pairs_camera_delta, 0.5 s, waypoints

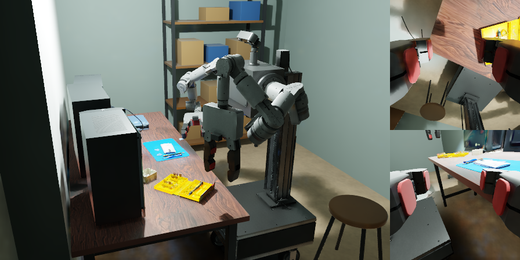R -6 30 2311, -8 49 -87, -99 8 14, 106. L 110 178 1489, 0 93 36, -68 -26 69, 106. Camera 852, 0 -94 -34

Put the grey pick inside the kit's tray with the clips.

R: position x=+6 y=+1 z=+0 rotation rx=+0.1 ry=+0.1 rz=-0.6 | L: position x=+0 y=+0 z=+0 rotation rx=-0.1 ry=+0.0 rz=+0.0 grip=-1
